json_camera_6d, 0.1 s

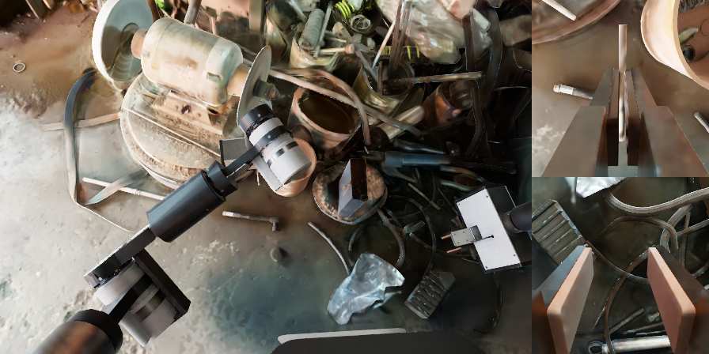R 390 141 750, -17 39 91, -21 -91 35, 27. L -20 -18 834, -2 24 97, 99 -11 5, 3. Camera 950, 5 -37 -93
{"right": {"position": [0.390, 0.141, 0.750], "rotation": [-0.961, 0.135, -0.240, -0.215, -0.912, 0.350], "gripper": 0.027}, "left": {"position": [-0.020, -0.018, 0.834], "rotation": [-0.116, -0.964, 0.238, 0.993, -0.108, 0.050], "gripper": 0.003}}

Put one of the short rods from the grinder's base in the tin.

{"right": {"position": [0.390, 0.141, 0.750], "rotation": [-0.961, 0.134, -0.241, -0.215, -0.912, 0.350], "gripper": 0.026}, "left": {"position": [0.038, -0.037, 0.855], "rotation": [0.137, -0.968, 0.212, 0.991, 0.135, -0.026], "gripper": 0.000}}
